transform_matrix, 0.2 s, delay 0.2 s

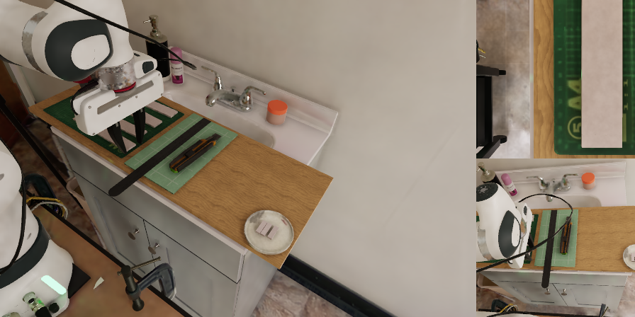R 306 44 48, -1 0 -100, 100 -4 -1, 40. Camera -36 -420 533, 63 34 -70, 53 -85 7
matrix: 0.040 0.999 -0.010 0.306 0.999 -0.040 0.002 0.044 0.002 -0.010 -1.000 0.048; gripper: 0.040

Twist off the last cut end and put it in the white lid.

matrix: 0.033 0.999 0.001 0.308 0.999 -0.033 0.001 0.052 0.001 0.001 -1.000 0.031
